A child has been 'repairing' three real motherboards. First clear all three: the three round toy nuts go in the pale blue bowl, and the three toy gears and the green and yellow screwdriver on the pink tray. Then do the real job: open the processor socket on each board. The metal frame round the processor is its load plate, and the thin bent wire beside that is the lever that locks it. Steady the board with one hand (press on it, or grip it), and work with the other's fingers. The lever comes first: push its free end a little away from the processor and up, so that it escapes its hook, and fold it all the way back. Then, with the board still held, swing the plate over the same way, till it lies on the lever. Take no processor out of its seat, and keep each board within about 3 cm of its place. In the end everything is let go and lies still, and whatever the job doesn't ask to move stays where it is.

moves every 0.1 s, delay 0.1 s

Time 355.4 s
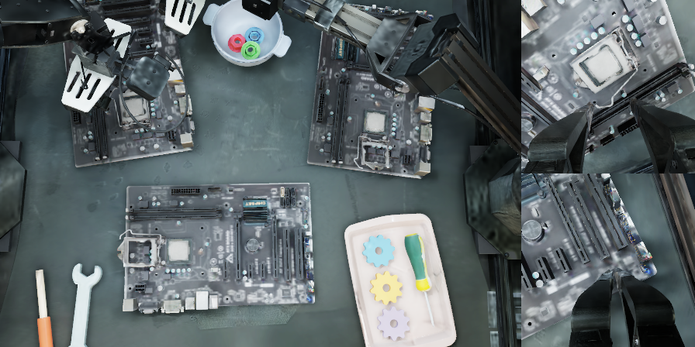C579 R463715362443581514524499597000 L446707318501599484466485407036

R502505500 L501489457500511496500
R502505500 L502494458506512498500
R501505499 L502502463509512499500
R501505499 L502508467509513499500
R501505499 L501515475509513500500
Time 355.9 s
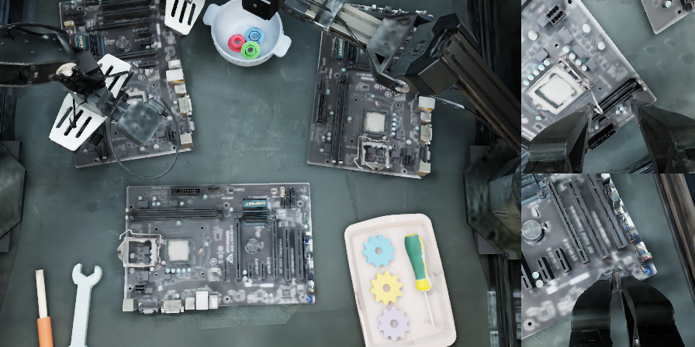C579 R463715362443581514524500597000 L446705302501599486454488412036

R502505500 L500520480508513501500
R502505500 L499518487508514502500
R502505500 L499516491508515502500
R501505499 L499510497506515501500
R501505499 L497509498502515501500
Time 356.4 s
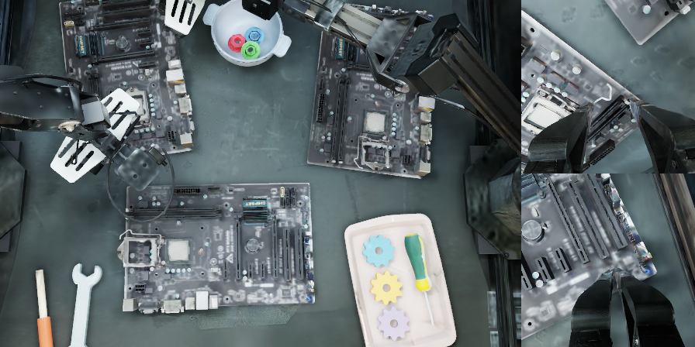C579 R463715362443581514524499597000 L447711296500600499438499421036

R502505499 L501495506501517500504
R502505500 L507484513501519499505
R502505499 L508485526500519500509
R501505499 L513487535500519500507
R501505499 L513495541500517500509
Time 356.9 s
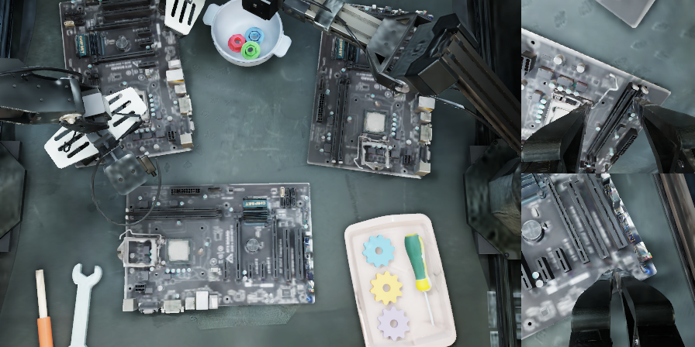C579 R463715362443581514524499597000 L448708301499600500419499441044

R502505499 L512499538500515500506
R502505500 L511500533500512499500
R502505499 L510501526500512499506
R501505499 L508502522500511499506
R501505499 L508502518501510499500
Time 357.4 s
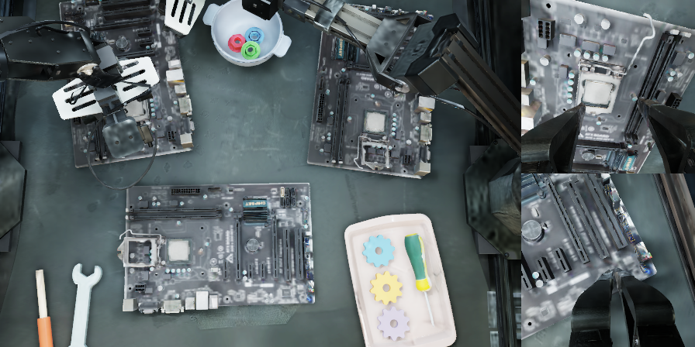C579 R463715362443581514524499597000 L450709315498600499408498460055

R502505499 L508501515501508498500
R502505500 L508500513501507498500
R502505500 L507500511501506499500
R501505499 L506501509500507499500
R501505499 L506502507500509498500
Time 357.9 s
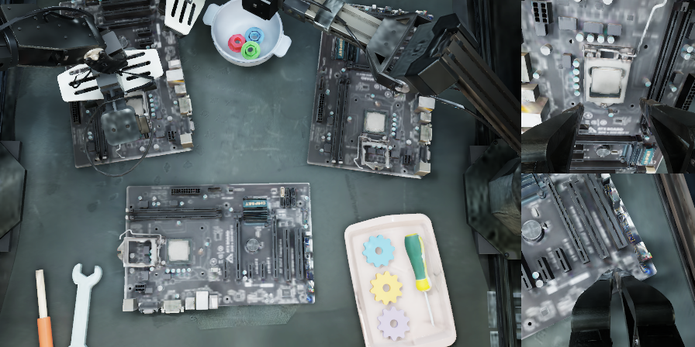C579 R463715362443581514524499597000 L451711321498600500404498470056

R501505499 L505504506500510498500
R501505499 L505504505500510499500
R501505499 L504502503500506499500
R502505500 L504499502500503499500
R502505500 L503498502
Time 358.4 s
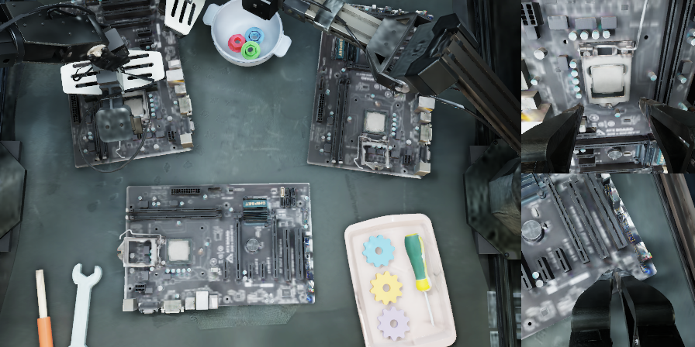C579 R463715362443581514524499597000 L452713322499600499402499482056

R501505499 L504498502
R501505499 L504498502
R501505499 L504498501
R501505499 L503498501
R502505500 L502499501
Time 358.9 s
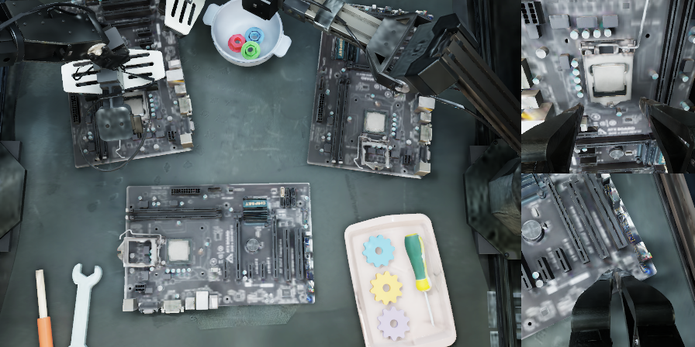C579 R463715362443581514524499597000 L452712322500600499402500482056

R502506500
R501505499
R501505499
R502505500
R502505500
R501505499
R501505499 L500502499
R501505499 L500505499
R501505499 L500507498499500501500
R501505499 L498508498
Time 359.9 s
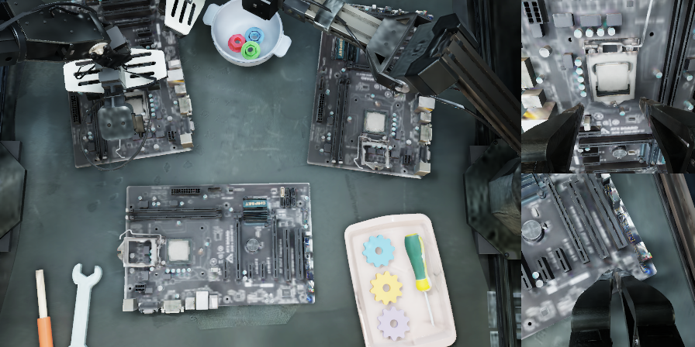C579 R463715362443581514524499597000 L453713323500600499401500483056

R502505500 L497508497498499502500
R502506500 L498505498
R501505499 L497504498
R502505500 L498503499500501502500
R501505499 L498502498
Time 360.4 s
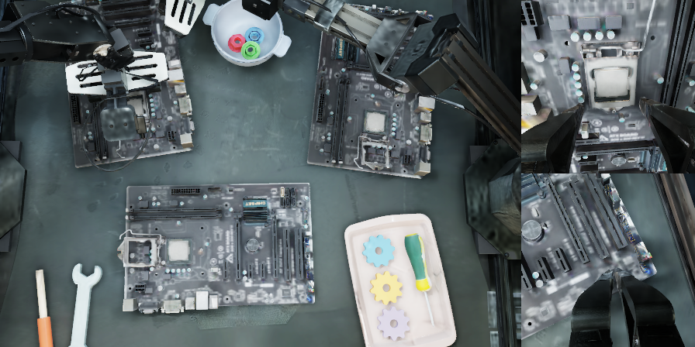C579 R463715362443581514524499597000 L453715322499600498402498482056

R501505499
R501505499
R502505500
R502506500
R502505500
R501505499
R501505499
R502506499
R501505499
R502505499
R501505499
R502505499
R501505499 L500500499500500500484
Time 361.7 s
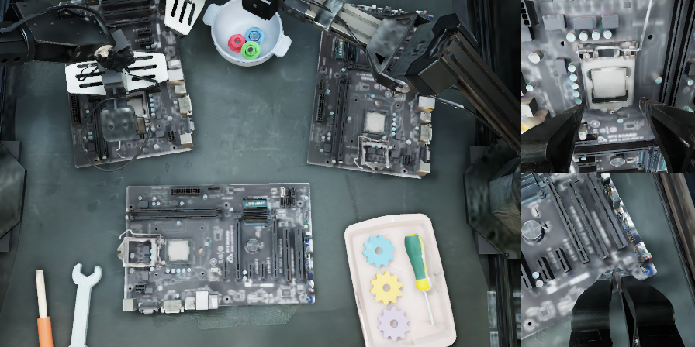C579 R463715362443581514524499597000 L452715322497600498402497483056

R502505500 L500500500500500499484
R501505499 L500500500500499500490
R501505499 L499500500500499500494
R502506500 L499500500500499500494
R502505500 L499500500500499500494
R501505499 L500495500500499499504
R502505499 L502490500
R502505500 L503485497
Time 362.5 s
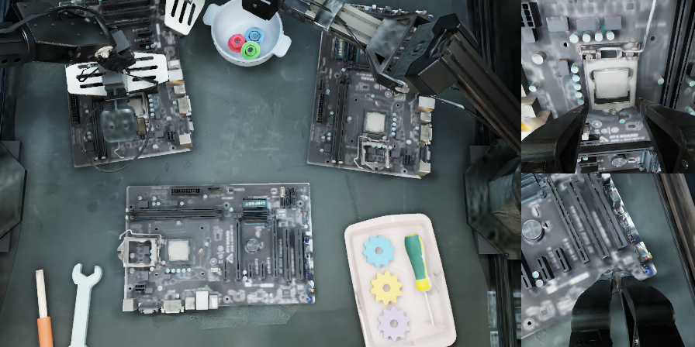C579 R463715362443581514524500597000 L452715322497600498401497483047

R501504499 L504482495
R501505499 L504480492
R501505499 L504478490
R501505499 L505477486
R502506499 L505477483
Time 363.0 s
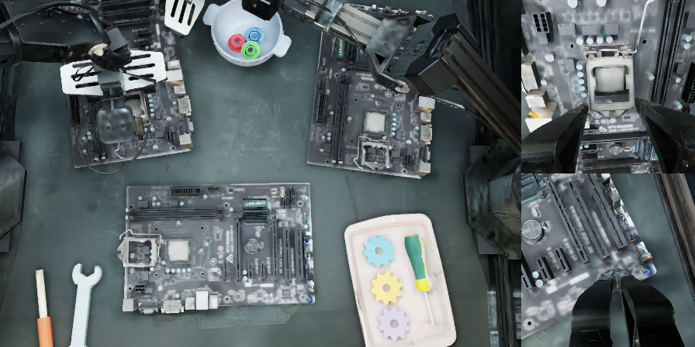C579 R463715362443581514524500597000 L453708320498600498402497482047

R502506499 L502482476
R502505500 L500486471499502501500
R502505500 L501491469
R502505499 L502496468
R502505500 L503503469
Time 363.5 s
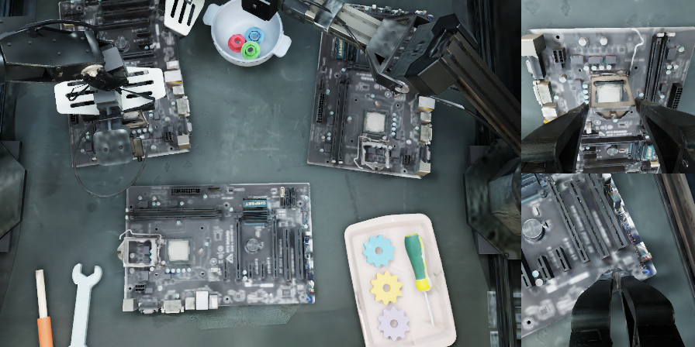C579 R463715362443581514524500597000 L454702310497600498402497480047

R502505500 L503509470
R503506501 L503513473
R503506500 L502516476499503501500
R503505501 L502515480499502502500
R502505500 L501514483499502502500
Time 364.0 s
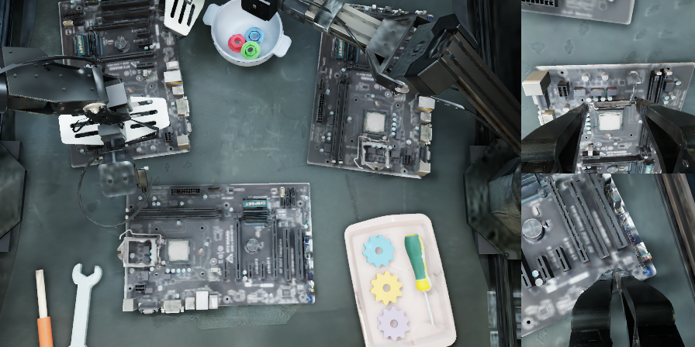C579 R463715362443581514524500597000 L455706300498600498402497480047

R502505501 L500512487
R502505500 L500510489
R503504501 L499508491499503501514
R503503501 L499506492499502501510
R502501500 L499499497501502499506
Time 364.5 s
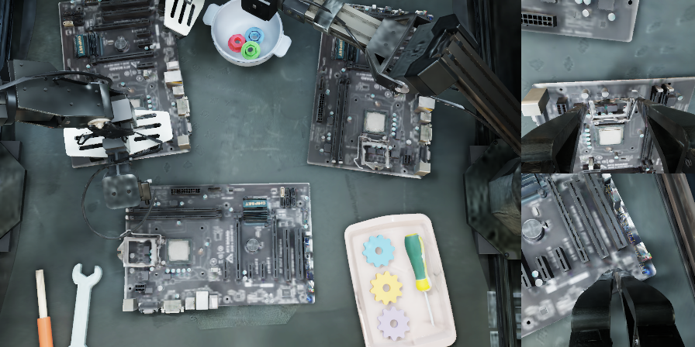C579 R463715362443581514524500597000 L456709297497600497402497481054

R502498500 L499494500502502498500
R503497501 L500492501503502497500
R502493500 L502487504502500498500
R501488500 L504484505
R501488501 L504487505
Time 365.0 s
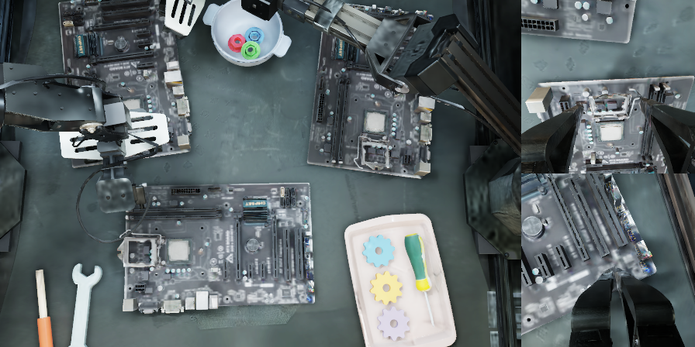C579 R463715362445582514523499597000 L456706296499600499402499483057

R500488502 L505492504
R499488503 L505495504
R498488502 L504496504
R498488502 L505496504
R498488503 L504497504
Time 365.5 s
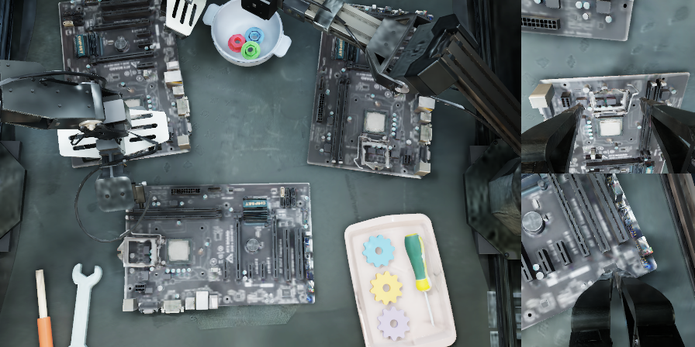C579 R464715361446583513523500597000 L456704296499600499402499483057

R497489502 L504497504
R498490502 L502499503
R498490501 L501499502
R498492501
R498492501
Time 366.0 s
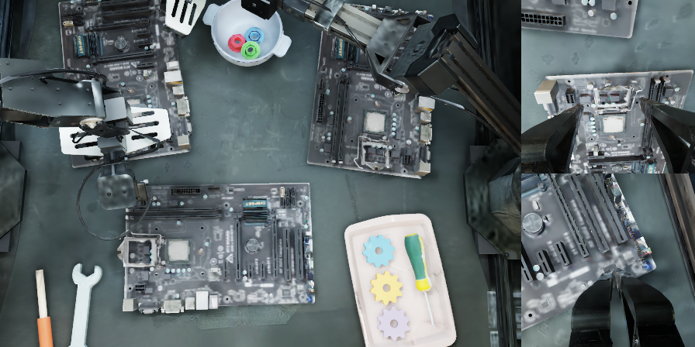C579 R464715361446583513523500597000 L457703297500600500402500483057

R498493501
R499495500
R500498500
hold
R501503500
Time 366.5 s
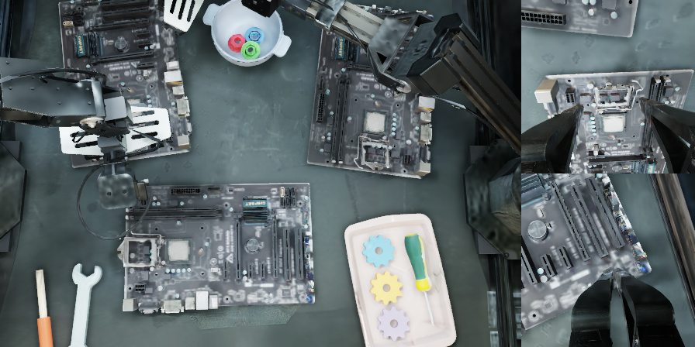C579 R463712362444582514523499597000 L457703297500600500402500482057

R501504499
R501505499
R501504499
R501503499
R502504500
R500503500
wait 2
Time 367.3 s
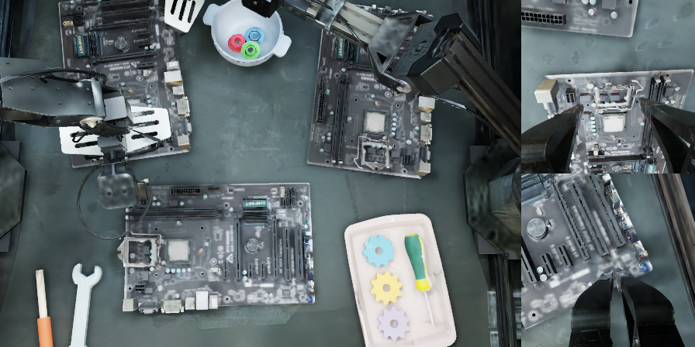C579 R464713362445582514523499597000 L457703297500600500402500482057

hold
hold
hold
R500503500
R501503500
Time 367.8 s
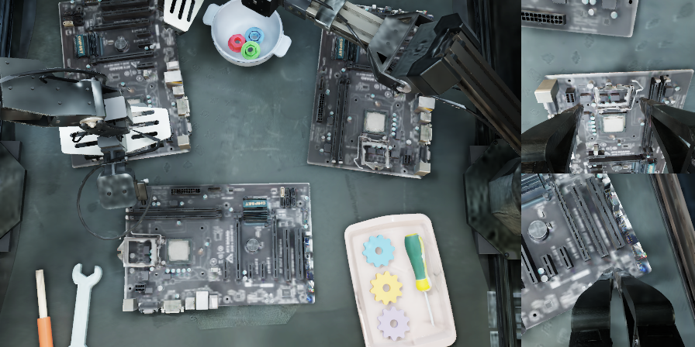C579 R463712362444582514523499597000 L457703297500600500402500482057

R501502500
R501502500
R501502500
R501496500 L498498500
R501490500 L497495500
R502471499 L492488498500500500505
R503455499 L488483497500500500505
R514448494500500498500 L485483496500500500508
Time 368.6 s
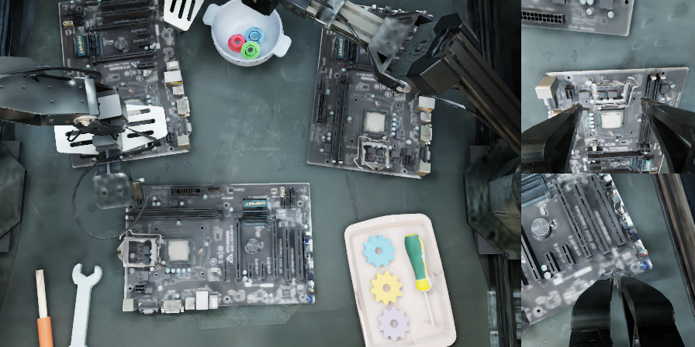C579 R464710361446583513523500597000 L456700297501600500402501482060

R523443489500500497500 L484486495500500501505
R543459478499500492500 L486492496
R558476470498500488500 L489498496
R570487463497500485500 L492502497
R576492458497499483500 L495504497
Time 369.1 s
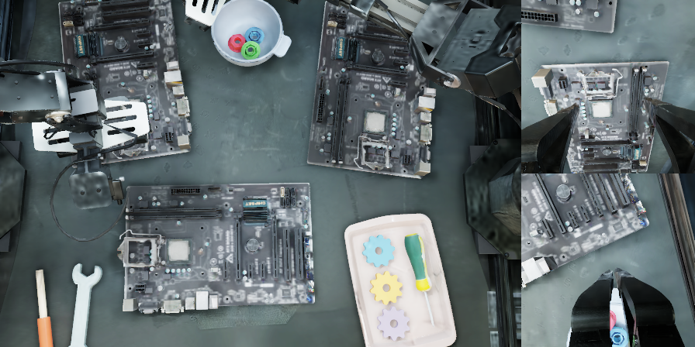C579 R480696353457590510524501597000 L452694296502600500402502482066

R579494455497499482500 L496505497
R580496454496499481500 L496504498
R579498452496499481500 L496505498
R579500452496499481500 L497504498
R570501458496498483534 L497503498
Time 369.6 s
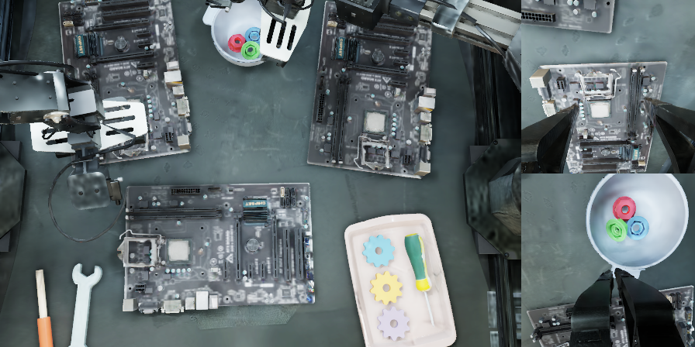C579 R515694336482598505525500597000 L451694296501600500402501482066

R561502463496498485534 L498503498
R544502474497498489540 L499502499
R530502481498499492539
R516503489499499495527
R509503493500499497511
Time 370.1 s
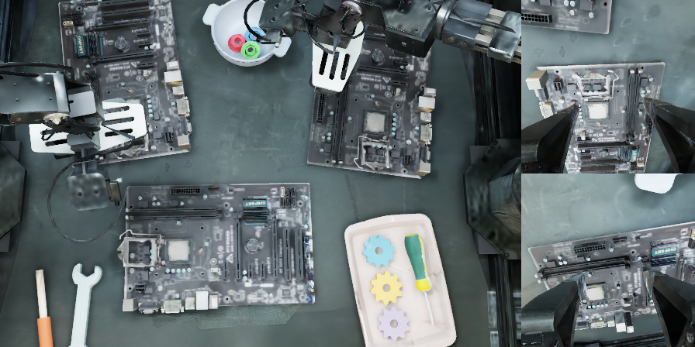C579 R535694325498600500524500597061 L450694296500600500402500482066

R504503495
R502503496
R502503496
R502502496
R502502497
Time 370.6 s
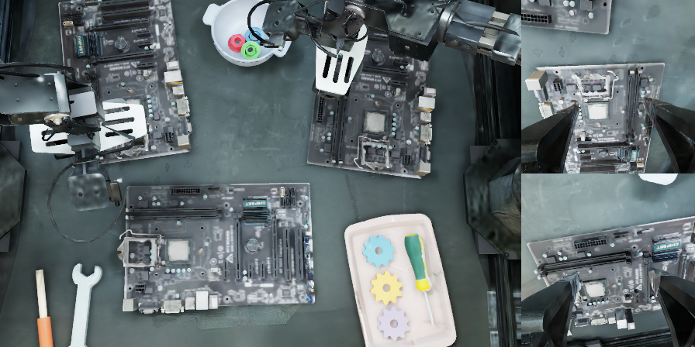C579 R536694324499600500524500597067 L450695296500600500402500482066

R501501498
hold
hold
hold
hold
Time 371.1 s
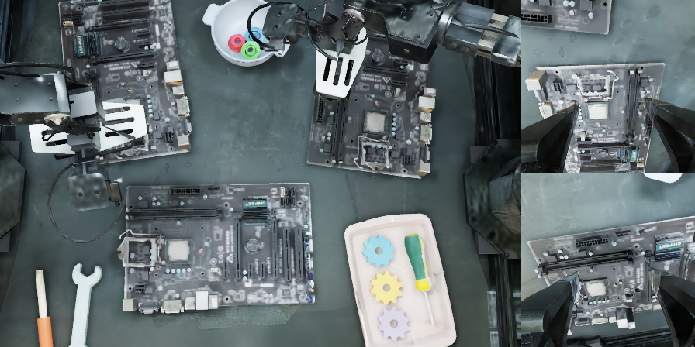C579 R536694323500600500523500597067 L450695296500600500402500482066

hold
hold
hold
hold
hold
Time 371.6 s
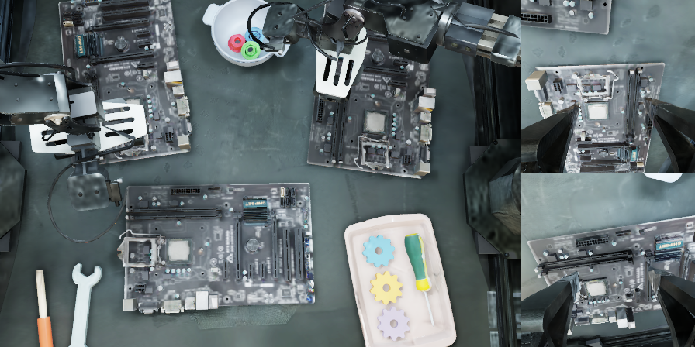C579 R537694323500600500523500597067 L450695296500600500402500482066

hold
hold
hold
hold
hold
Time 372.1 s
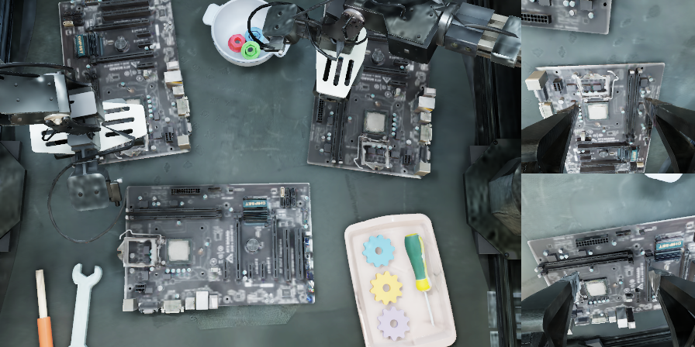C579 R537694323500600500523500597067 L450695296500600500402500482066

done
